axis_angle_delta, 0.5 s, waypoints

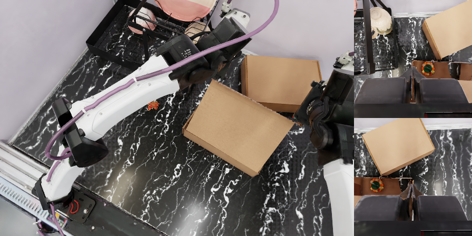R 497 -210 216, 74 -5 -67, -4 -100 3, 1. L 516 46 216, 76 -2 -65, -3 -100 0, 1. Camera 146 -20 750, 31 17 -94, 45 -89 -1

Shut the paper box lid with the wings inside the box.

right position: 0.2 0.1 0.5; rotation: 0.18 -0.97 0.14 1.1; gripper: 0.0
left position: -0.1 0.2 0.5; rotation: -0.10 -0.99 -0.11 0.7; gripper: 0.0
